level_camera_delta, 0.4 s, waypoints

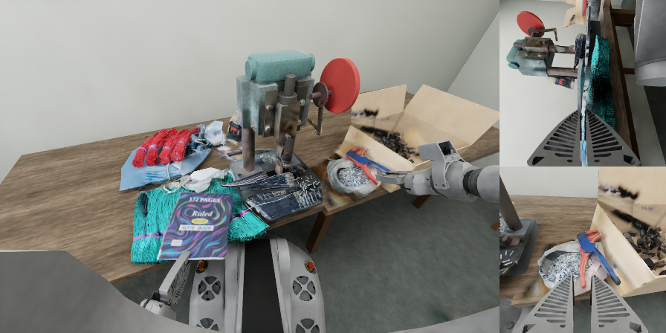R 445 468 476, -13 66 74, 97 -7 24, 30. L -167 531 238, 21 0 98, 6 100 -1, 6. Base. Camera 532, 0 67 75, 100 0 0

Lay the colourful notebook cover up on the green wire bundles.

R500500501500500500501 L505527507502498500494 B500500500
